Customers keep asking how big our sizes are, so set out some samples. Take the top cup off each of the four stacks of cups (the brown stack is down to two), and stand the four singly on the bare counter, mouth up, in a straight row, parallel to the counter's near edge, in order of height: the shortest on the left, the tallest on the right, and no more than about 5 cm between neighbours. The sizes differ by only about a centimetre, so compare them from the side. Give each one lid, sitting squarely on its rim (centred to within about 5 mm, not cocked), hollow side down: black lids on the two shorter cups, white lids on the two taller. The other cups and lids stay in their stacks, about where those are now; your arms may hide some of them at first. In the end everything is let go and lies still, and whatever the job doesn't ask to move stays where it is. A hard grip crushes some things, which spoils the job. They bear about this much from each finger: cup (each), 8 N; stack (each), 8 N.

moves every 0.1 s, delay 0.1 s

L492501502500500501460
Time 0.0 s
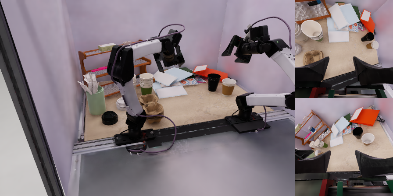C529 R610586523473532591590543512087 L530600523513558581594467509086

L483503505499500501460
L462507510497501503460
L444507515497502504466
L429505519496504506472
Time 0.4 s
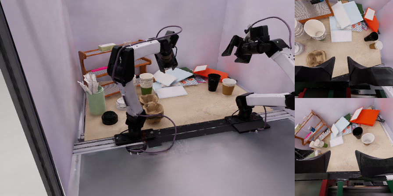C529 R610586523473532591590543512087 L520605526508562578595471514029

L424503519496507508486
L424505521495509509500
L425509520493511511500
L427512521492513511500
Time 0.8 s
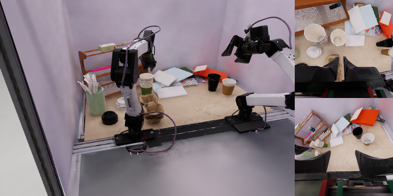C529 R610586523473532591590543512087 L492608533500568574596478520015

L428512524491513511500
L435506525494513509500
L441500523497512508500
L458496519500511506500
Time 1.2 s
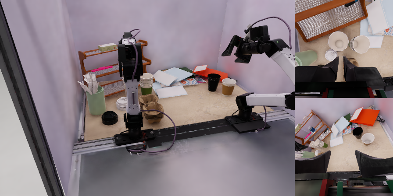C529 R610586523473532591590543512087 L468615540496576564598489519015

L470494515501510505500
L486492511502509503500
L495490508503507502500
L500489506504505501500
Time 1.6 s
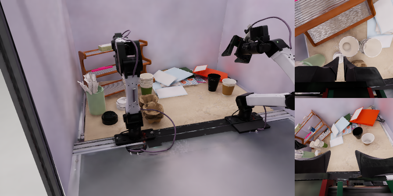C529 R610586523473532591590543512087 L460616542498578563599492513015

L500489506504503501500
L499489505504503500500
L499488505504502500500
L499489505503502500500
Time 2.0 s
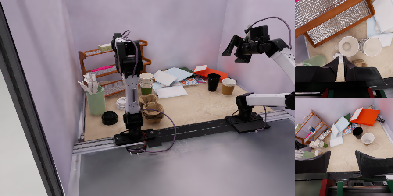C529 R610586523473532591590543512087 L460616543499577563599492511015

L499491505503501501500
L500495502
hold
hold
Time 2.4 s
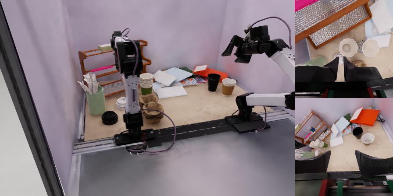C529 R610586523473532591590543512087 L460613544499576566599493510015

hold
L499503504
L498505507
L496509515
L494512522
L493513526
L492512526
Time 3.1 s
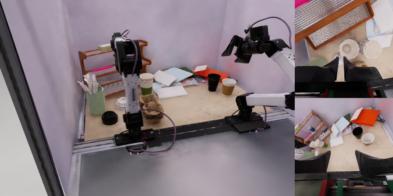C529 R610586523473532591590543512087 L459618547500578563599492510015

L494509520503500501500
L495507516504500501500
L497505511504500501500
L498506508503500501500
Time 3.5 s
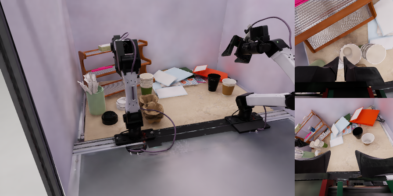C529 R610586523473532591590543512087 L458620551500577564599492510015

L498511505
L499515502
L499515501
L500512501
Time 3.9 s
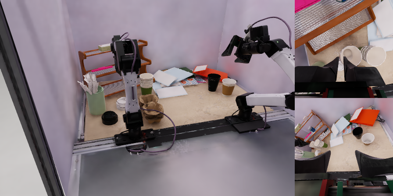C529 R610586523473532591590543512087 L458621552499576565599493510015

L499509502
L499509501
L500509501
L500509501
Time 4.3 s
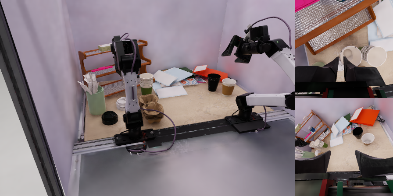C529 R610586523473532591590543512087 L458621552499575566599493510015

L500509500
L500507500
L500503500
hold
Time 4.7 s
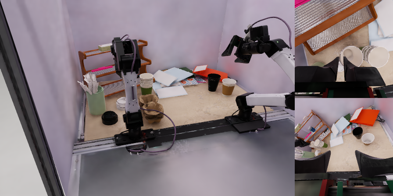C529 R610586523473532591590543512087 L458624552499576565599493510015

hold
hold
hold
L500499500500499500490
L500499500500499500490
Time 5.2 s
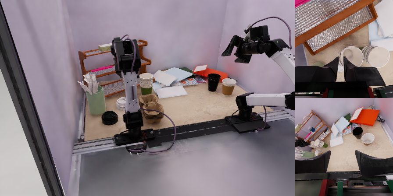C529 R610586523473532591590543512087 L458623552499576565599493510011

L500499500500499500494
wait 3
L499496500
L499493500
L499484500
L499475500
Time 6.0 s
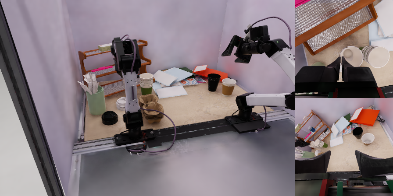C529 R610586523473532591590543512087 L458623552499576565599493510003

L499460500
L500451499
L501446496
L501446493497500499500
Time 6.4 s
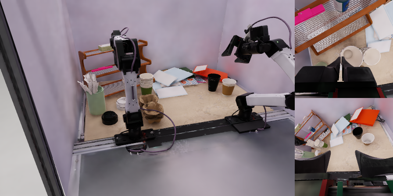C529 R610586523473532591590543512087 L457608555498573568599494510003

L502455490495500498500
L503464488494500498500
L505483487493500497500
L505497487493500497500
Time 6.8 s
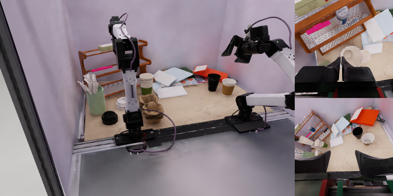C529 R610586523473532591590543512087 L457593556498572570599494510003

L504505488493500498500
L503504491495500498500
L502501494497500499500
L501498496
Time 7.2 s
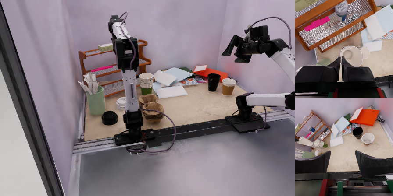C529 R610586523473532591590543512087 L457595553499575566599493510003

L502497497
L501497499
hold
hold
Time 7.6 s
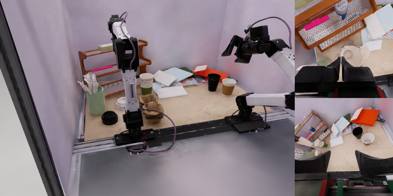C529 R610586523473532591590543512087 L458594553499576565599493510003

hold
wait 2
R505501502498500498500 L503493500
R510502504497501496500 L506485500500501500500
R519503508492501492500 L524479496500503500500
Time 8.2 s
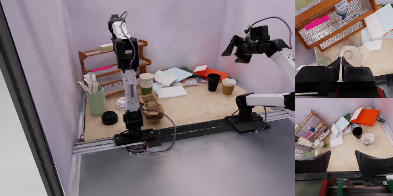C529 R614586525480533592591542504087 L457592553499576565599493510003

R514502506489494489500 L543478491500506500500
R510500507484488487500 L568489484498509499500
R508501507481486485500 L580495479498509499500
R514503506479490483500 L583498476500509500500
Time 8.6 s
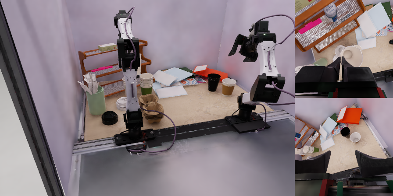C529 R623588529489550586594532493087 L475589553506576564600492499003

R525504507477498482500 L581500473501508500500
R531506506477503481500 L577503477502508500500
R535507505476506481500 L575506484504508500500
R535507503479507483500 L575510488505508500500
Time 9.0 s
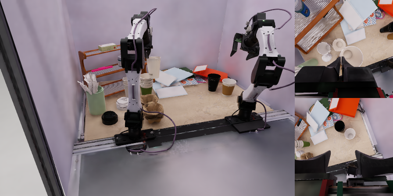C529 R630590534497570572598517488087 L504592544516579560598492484003

R534504501481507485500 L576512490505509500500
R528501499486506488500 L576512491506509499500
R523498497490505491500 L576513494506509498500
R516497495495503493500 L576521496505509499500
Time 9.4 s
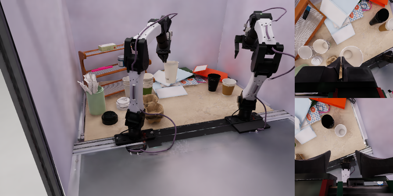C529 R638593537508582557598504481087 L530595538526577558595492469003

R510495493498502495500 L578529498503509500500
R505492493500501496500 L579534498502509500500
R504491494501500497500 L579533498502509500500
R503491495502500497500 L579529498504509498500
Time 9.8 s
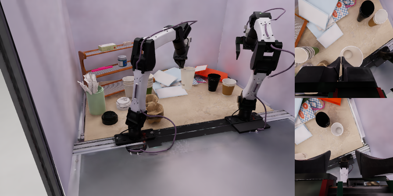C529 R640594537510584554598501479087 L555607534532579552589493455003

R503492496 L580522499505508497500
R502493496 L581519498506508496500
R502495496 L582519498506508496500
R501497497 L573521498505506496500
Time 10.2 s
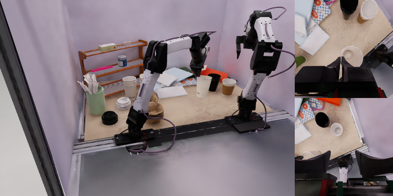C529 R640592536512583555598500480087 L580617530538579548583494445003

L565521498504505497500
L547514500504502497500
L535506502504501497500
L518500502503499498500
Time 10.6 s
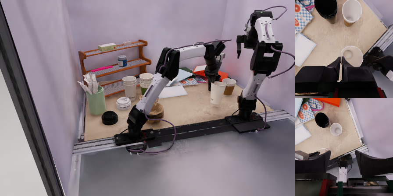C529 R641592535512582556598499479087 L598626528542578546579493439003

L509494504503498498500
L502495503503498499500
L499497501
hold
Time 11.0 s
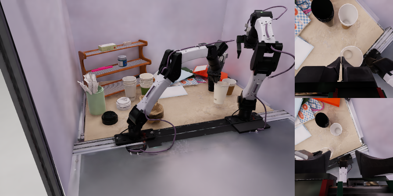C529 R641592535512582556598499479087 L600625529544576547579492439003

hold
hold
hold
L501497500
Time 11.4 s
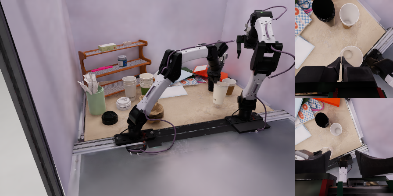C529 R641592535512582556598499479087 L600626529542577548580494440003

L501494501
L501493501
L501493501
L500494500
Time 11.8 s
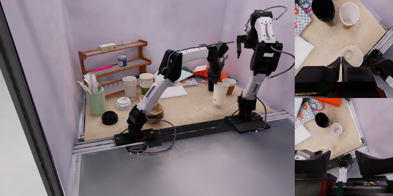C529 R641592535512582555598499479087 L600626529542576549580494440003

L500494500
L500494500
L500494500
L500494500
L500494500
L500494500
L500494500
L500495500
L500495500
L500496500
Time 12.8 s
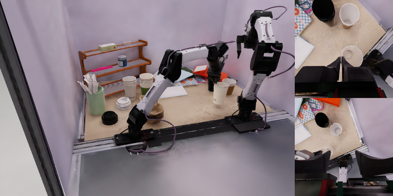C529 R641592535512582555598499479087 L600626529543576549580494440003

L500498500
hold
hold
hold
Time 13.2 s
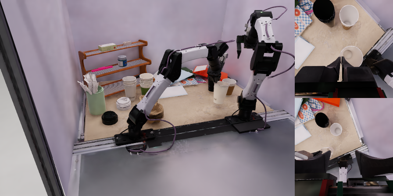C529 R641592535512582555598499479087 L600625529543576549580493440003

L500503499
L500506499501500499500
L500511499503500499500
L500518499504500498500
L503521500504500497500
L505522502505500497500
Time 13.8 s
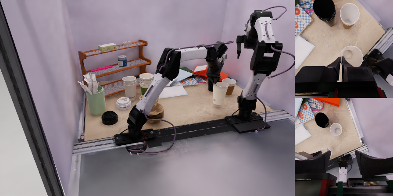C529 R641592535512582555598499479087 L598627528544575550580493440003

L507518503504500498500
L506514503504500498500
L505511503503500499500
L502514502
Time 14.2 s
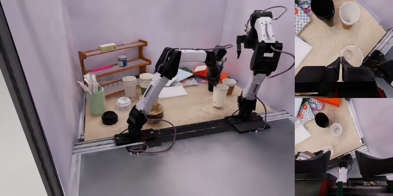C529 R641592535512582555598499479087 L600630528546572552580493440003

L501514501
L500513500
L499513500
L499512500
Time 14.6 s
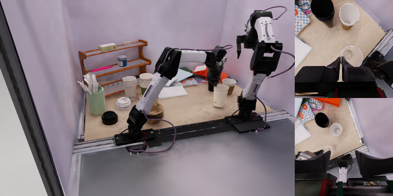C529 R641592535512582555598499479087 L600630529546571553580492440003

L499513499
L499512500
L499511499
L500507500
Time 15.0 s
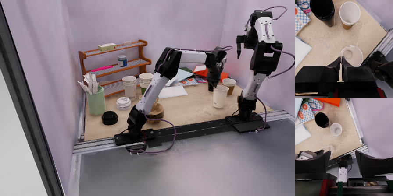C529 R641592535512582555598499479087 L600632528546572553580493440003

L501504500
L500503500
L500503500
L499503500
